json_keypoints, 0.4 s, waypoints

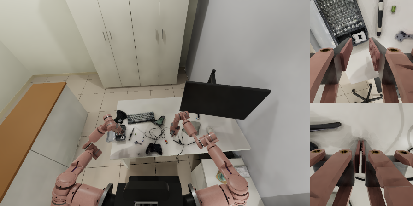R 513 -196 15, 0 1 -100, 64 77 1, 2. L 474 297 135, 12 -3 -99, -25 -97 0, 27. Camera -53 -36 1205, 64 2 -77, 1 -100 -1
{"right": {"points": [513.0, -196.9, 135.4, 505.5, -204.4, 15.3, 519.8, -187.1, 15.4]}, "left": {"points": [459.3, 300.8, 254.2, 468.0, 274.1, 135.1, 479.8, 320.1, 135.1]}}

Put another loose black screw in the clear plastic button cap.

{"right": {"points": [512.2, -197.8, 149.9, 505.4, -204.6, 29.8, 518.5, -188.7, 30.0]}, "left": {"points": [459.3, 300.7, 254.2, 468.0, 273.7, 135.2, 480.0, 320.3, 135.2]}}
